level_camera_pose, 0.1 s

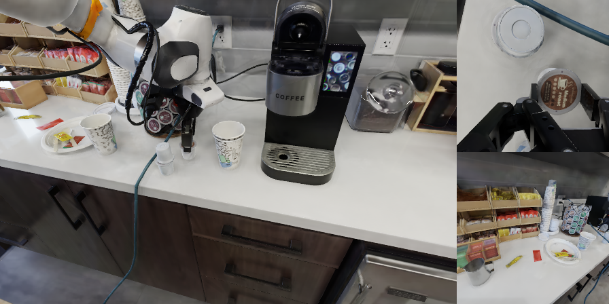R -128 406 565, -17 98 8, -3 -9 100, 49. Camera 473, -2 62 79, 100 3 0
R468601391483598508497491600049

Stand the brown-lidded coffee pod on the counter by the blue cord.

R469605391484599505497495600009
